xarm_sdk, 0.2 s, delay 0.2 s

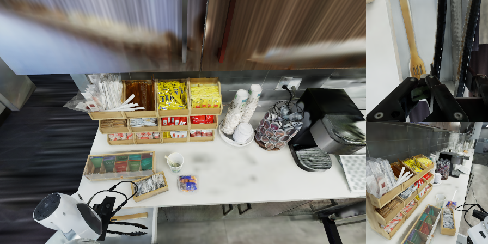R 246 337 108, -2 -5 -100, -100 5 2, 39. Camera 160 -2 943, 61 0 -79, 1 -100 1
arm.set_servo_cartesian([246.5, 337.3, 107.6, 179.0, -2.7, -92.7])
arm.set_gripper_position(379)

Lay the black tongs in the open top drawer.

arm.set_servo_cartesian([256.5, 366.6, 27.1, 179.9, 0.1, -86.4])
arm.set_gripper_position(3)
